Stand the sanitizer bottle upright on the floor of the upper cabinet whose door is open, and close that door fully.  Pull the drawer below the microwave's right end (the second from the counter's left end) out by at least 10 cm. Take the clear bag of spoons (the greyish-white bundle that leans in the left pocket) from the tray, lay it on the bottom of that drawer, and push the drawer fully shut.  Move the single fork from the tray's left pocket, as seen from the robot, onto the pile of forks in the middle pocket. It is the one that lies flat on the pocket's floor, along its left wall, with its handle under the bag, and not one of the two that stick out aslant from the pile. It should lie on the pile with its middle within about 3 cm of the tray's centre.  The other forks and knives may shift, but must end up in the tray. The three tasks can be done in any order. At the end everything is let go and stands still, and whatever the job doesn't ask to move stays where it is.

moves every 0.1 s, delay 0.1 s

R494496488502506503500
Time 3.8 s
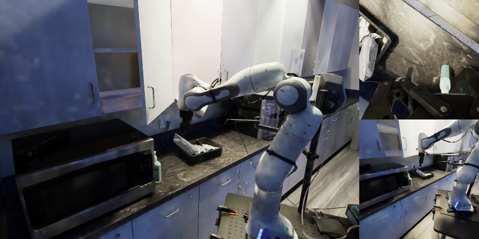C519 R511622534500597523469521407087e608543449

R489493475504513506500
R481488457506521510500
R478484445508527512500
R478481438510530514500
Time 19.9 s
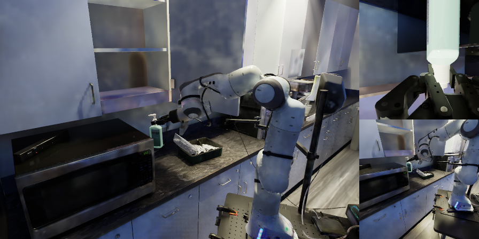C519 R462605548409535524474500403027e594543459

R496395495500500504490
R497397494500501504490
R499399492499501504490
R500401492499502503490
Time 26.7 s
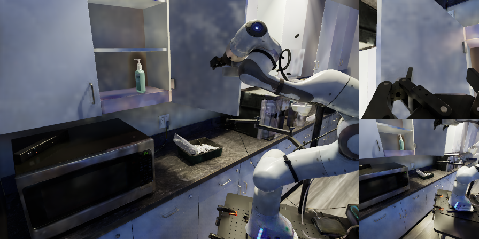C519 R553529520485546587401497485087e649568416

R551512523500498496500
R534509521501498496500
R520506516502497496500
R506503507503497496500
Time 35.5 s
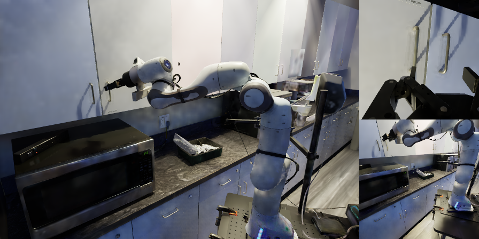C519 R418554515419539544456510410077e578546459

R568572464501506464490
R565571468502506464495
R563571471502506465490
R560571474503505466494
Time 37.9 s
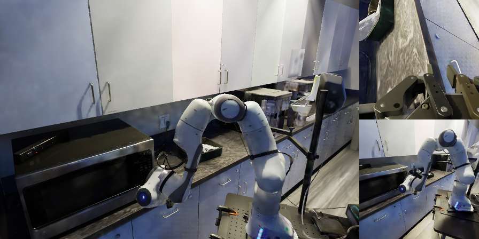C519 R495693495529554579529574439030e547563463

R508579517511497492500
R500577519510497494500
R492568521508498498500
R488559522506498500500
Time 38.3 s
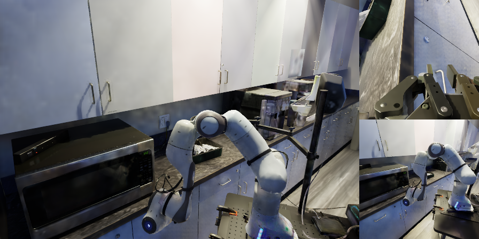C519 R501716498533543584540574446030e532581465

R486544519505499502500
R485533517504499503500
R486519511503499504500
R488509507503498504500
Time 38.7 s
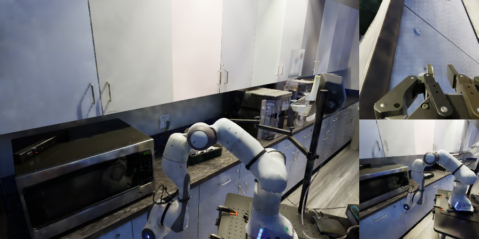C519 R500730503534541585543574447030e525594467

R490503505503498504500
R492500504503497504500
R493499505503497504500
R494500505503498504500
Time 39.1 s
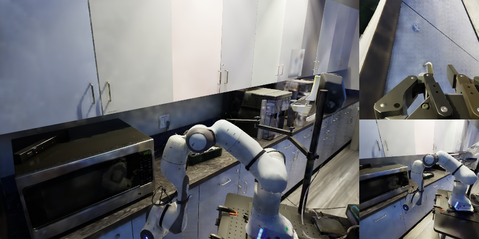C519 R499731503534540585542574448030e524596467

R496500504502498504500
R497501502501499503500
R499502501
R500502500
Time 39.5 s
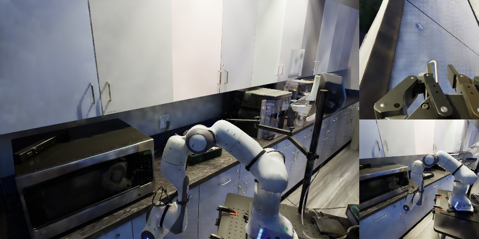C519 R498731504532539587541577451030e524597466

R501502500
R501502499
R501502499
hold
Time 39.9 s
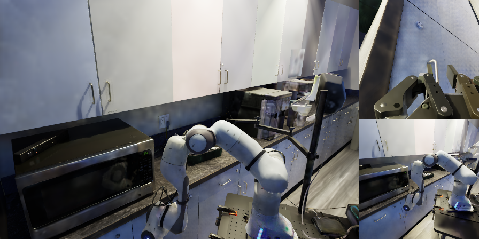C519 R497731504531539587541577451030e524597466

hold
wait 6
R496504505
R492509510
R488514514
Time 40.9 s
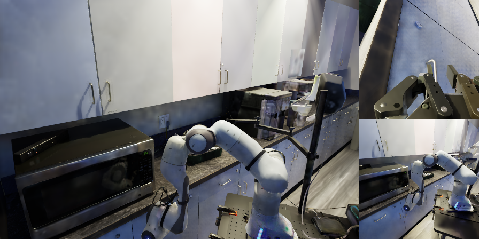C519 R498732505531540586541577450030e524597466

R485518516
R484519514
R485518512
R488514508
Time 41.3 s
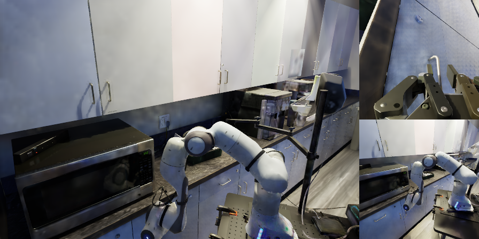C519 R495735509530540587539578451030e523600466

R491509505
R493506503499500498469
R494504502499500498469
R495503502499500498472
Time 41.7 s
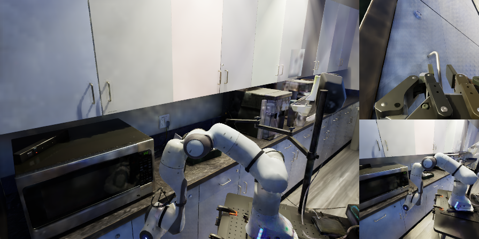C519 R494737510531540587539578451023e522602467

R495503502499500498481
R507503490500500498491
R516502479500500498493
R529502464500500498493
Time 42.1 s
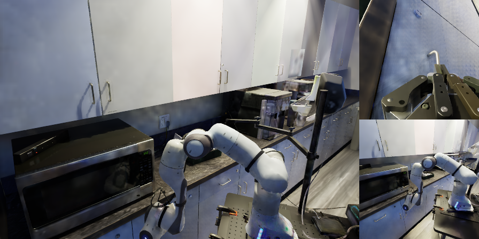C519 R494737510531540586540577450006e522602467

R541502449500500498493
R552502437
R559502429
R561503426
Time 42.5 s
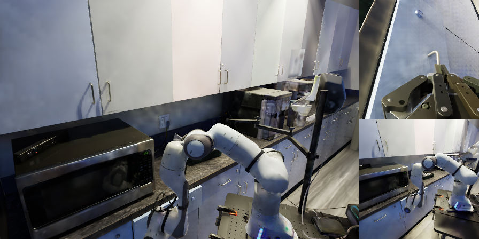C519 R500737503530538588541578453006e522602464

R559503428497502500493
R554503434497502500493
R549503440497502501493
R539503451497502501493
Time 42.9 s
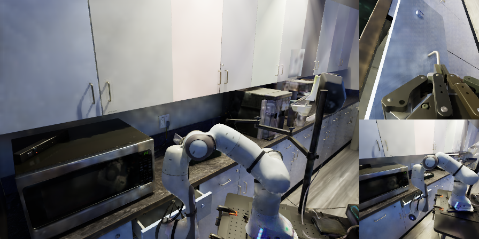C519 R513737486530537588542578453006e521600457

R532503460497502501493
R521504471497502501493
R517504477496502501493
R513504482496502500493
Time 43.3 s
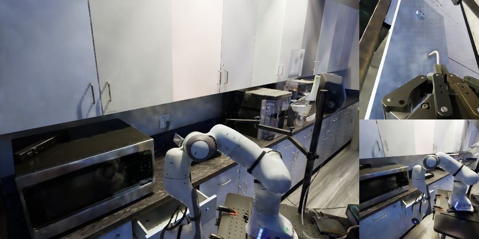C519 R518737480530536588542578454006e521600454

R509504486496502500493
R507504488496502500493
R505504491496502500493
R505504491496502500493
R505504490496502500493
R505504490496502500493
R505504490496502500493
R505504490496502500493
R505504490496502500493
R505504491496502500493
R505504491496502500493
R505504491496502500493
R505504491496502500493
R505504490496502500493
R505504491496502500493
R505504491496502500493
R505504490496502500520
R505504490496502500520
R509488487497505502520
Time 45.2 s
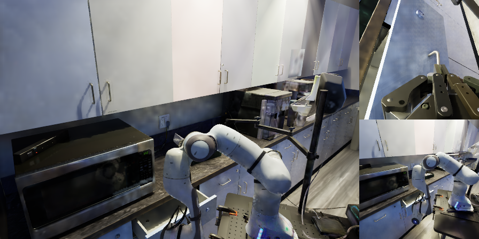C519 R518737479530537588542578453011e521599454

R512468488499508504511
R511451494502516510506
R509439503504522515500
R505433513505527518506
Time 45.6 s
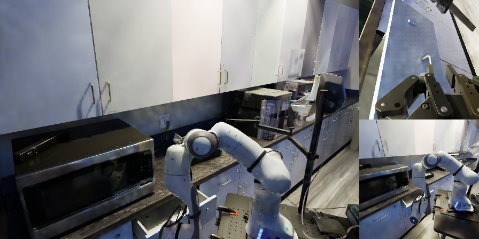C519 R521734474537542583533578446029e523594455

R504431519506530520500
R506432520506531520506
R508434518507531520500
R509435516507531520507
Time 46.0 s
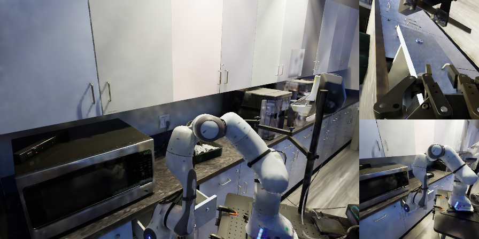C519 R520718477553548570501583444035e531580460

R510436514508531520500
R511436514508531520506
R511437514508531519500
R512438515507531519506
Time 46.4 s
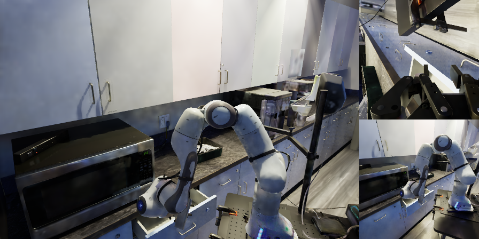C519 R519702480563556554467582453042e543566463

R513439515507532519500
R514442521508532519507
R515446526508532518500
R516452535509532517507
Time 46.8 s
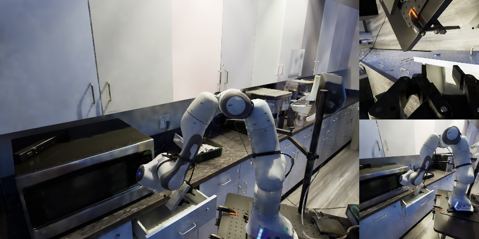C519 R519687484565567535439574471050e558555463

R517458541509533516500
R518465549509534516507
R519470555509534515500
R519475562509534515508
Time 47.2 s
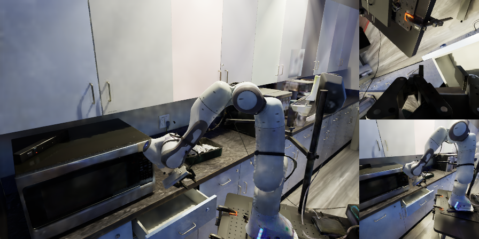C519 R520676497560577520421561500057e570549462

R518479566509534514500
R517481567509534514507
R514482568509535513500
R512482568508535513508
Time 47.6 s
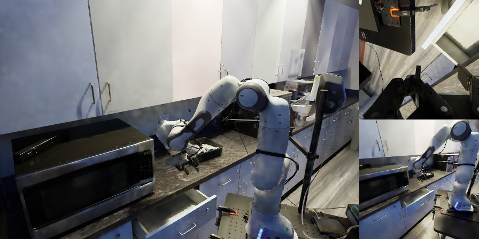C519 R523671518550586509417545532066e577547464

R510482569508535513505
R509483569508534513519
R509484569507534512515
R508487569506534512513
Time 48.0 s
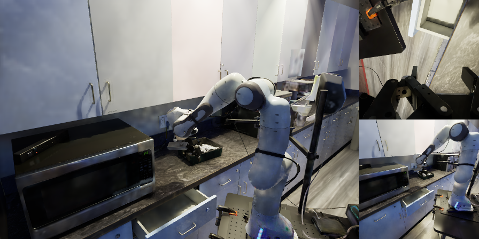C519 R526666541536593503426527562079e580547468

R506489570505535512500
R503493572505535513500
R501495574505534513500
R498498575504534514500
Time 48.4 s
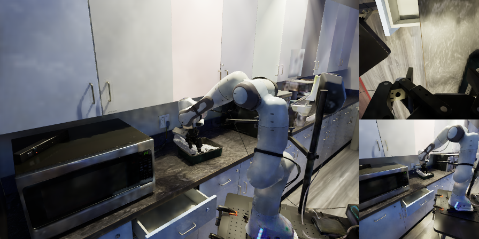C519 R528661563520598502448509585087e581548474

R495500575503533514500
R490502576502533516500
R487505577502532516500
R482508579502531518500
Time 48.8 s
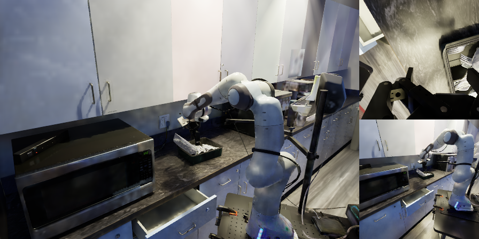C519 R527658586501600506478495597087e580552483

R479511580501530518500
R475514579501529518500
R473517578500528518500
R469524570499523515500
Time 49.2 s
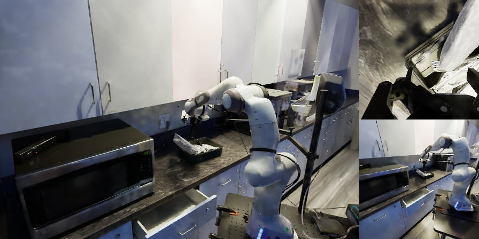C519 R524658607485598513506488599087e578558493

R466530562498518512500
R464535549497512508500
R463538539497507505500e475557537
R468534527496504503500e478549529
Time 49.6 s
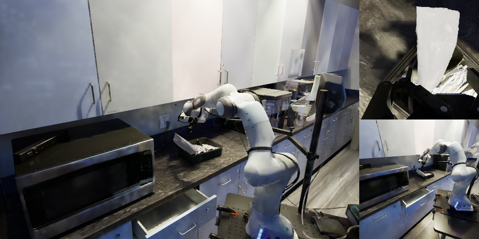C519 R516664628474594521529487595087e573571506

R473529519496502501500
R482521510496501499500
R488514503496501499500
R492509498496500498500
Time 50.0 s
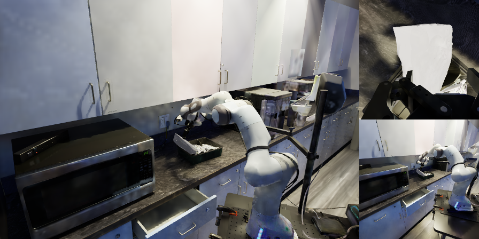C519 R510671635471593522531487594087e569581512

R495507494495500498500
R496507493495500498500
R497508491494500498500
R497509492495500498500
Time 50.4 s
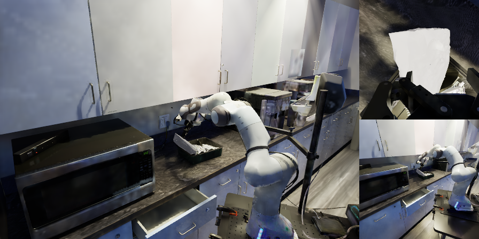C519 R509671636471593522531487594087e568583513

R498507494496500499500
R499505496
R501502498
hold
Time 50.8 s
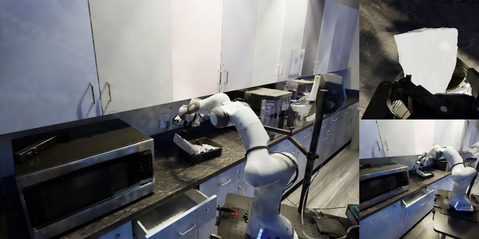C519 R508673634473594519531490595087e567584513

R502498500
R501498499
hold
hold
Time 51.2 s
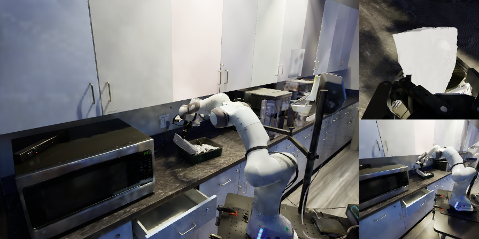C519 R509673635473594518531491595087e567585513

hold
R498503500
R496507501
R494510502
R492513503
R489514504500499500500
R488514505
R487514506
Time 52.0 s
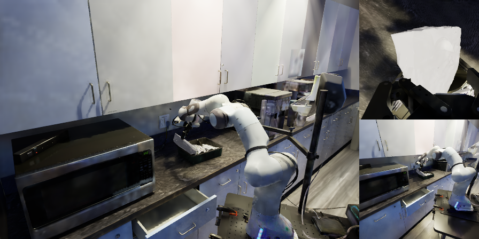C519 R508675635473595518531491595087e567586514

R488514506
R488514507500499500500
R488513507
R488513507
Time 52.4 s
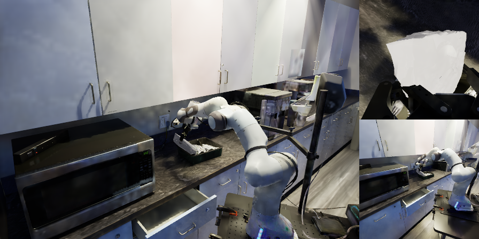C519 R506679636473595517530491595087e565590516

R488513507
R489513506500499500500
R489513506
R491509505
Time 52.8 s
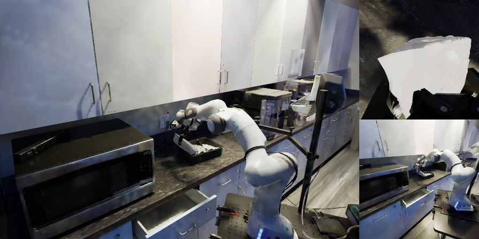C519 R503683637473595517529491595087e564595517

R494506505
R495503504
R497502503
R497501503500500500460
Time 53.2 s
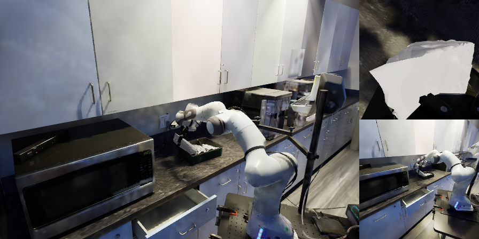C519 R502684637473595517529492595087e564597518

R498502502500500500460
R498502502500500500460
R499503502500500500460
R500503502500500500460
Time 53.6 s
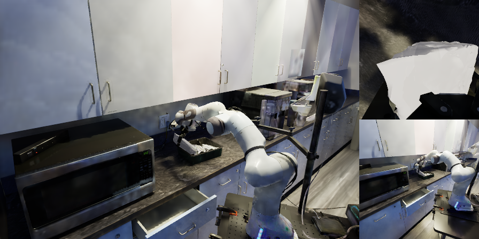C519 R501684638473595516529492595081e564598518

R500503501500500500460
R500503500
R501503500
R501503499
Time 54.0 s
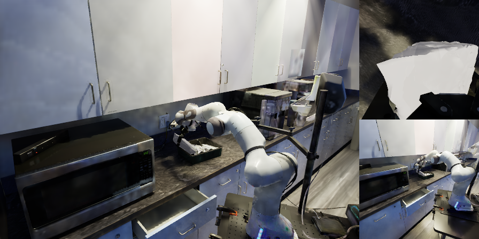C519 R501684638473595517529492595081e564599518

R501502499
R501502499
R501502499
R501502499
R501502499
R501502499
R501502499
R501502499
R508490495
R514478490
R522465483
R528451476
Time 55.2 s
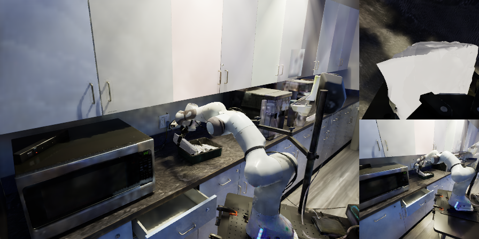C519 R502684637473595516530492595081e564597518

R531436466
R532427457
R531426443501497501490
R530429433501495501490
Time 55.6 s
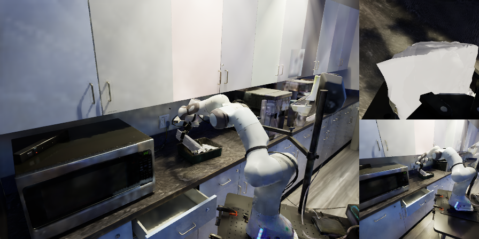C519 R507675634473595516530493595081e567587514

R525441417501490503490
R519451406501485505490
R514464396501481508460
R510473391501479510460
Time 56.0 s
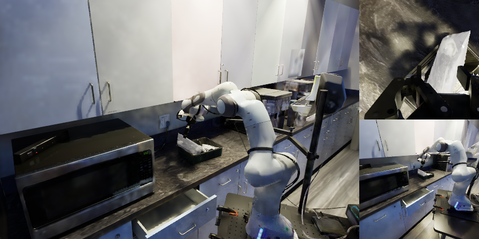C519 R512659614470595512521494598057e574565500

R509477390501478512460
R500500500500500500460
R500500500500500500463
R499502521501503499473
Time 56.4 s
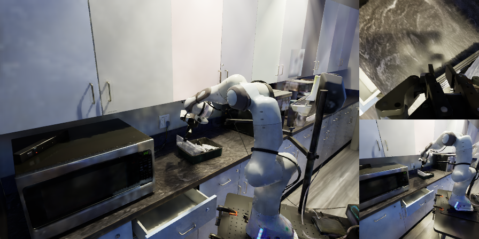C519 R511656592462593504504497600021e580554487

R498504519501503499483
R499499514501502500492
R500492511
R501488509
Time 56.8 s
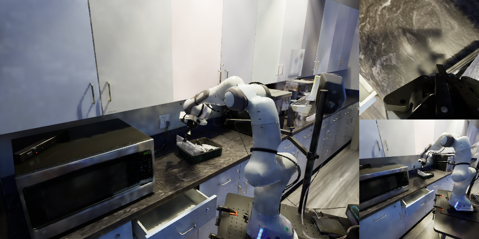C519 R510659594464593504505498600000e579556490

R501486508
R502489506
R503493502
R503496499
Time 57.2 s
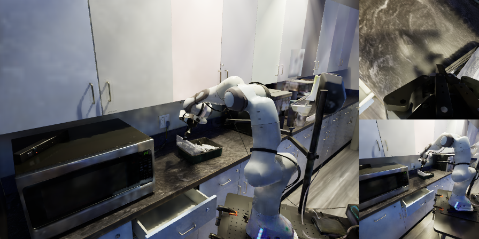C519 R510657597463593506506497600000e579556490

R502498497
R501498496
R501499496
R501500496
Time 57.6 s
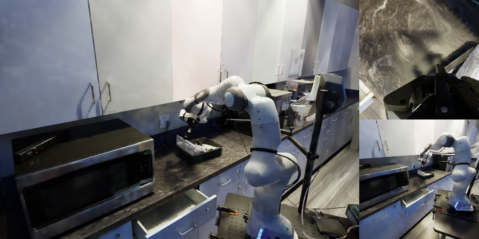C519 R510656598463593506507496600000e579556490

R501500496
R501501495
R501501496
R501501497
